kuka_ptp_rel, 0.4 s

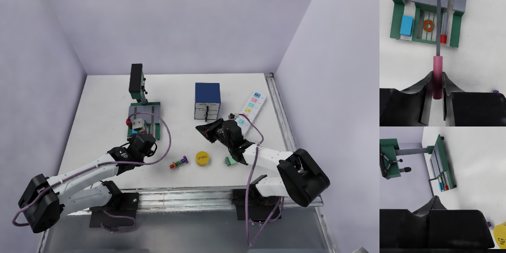R joints 33 73 22 29 -2 84, 288 -70 145, 77 53 -36, -24 -29 -93, 0. L joints -47 58 30 -22 -36 -45, 227 175 104, 79 1 -62, 13 -98 14, 15. Camera -184 -2 954, 51 -2 -86, -3 -100 1

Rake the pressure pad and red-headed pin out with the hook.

L: PTP_REL {A1 -6.22, A2 11.05, A3 1.44, A4 8.44, A5 -5.54, A6 -10.41}
L: GRIP(0.0)
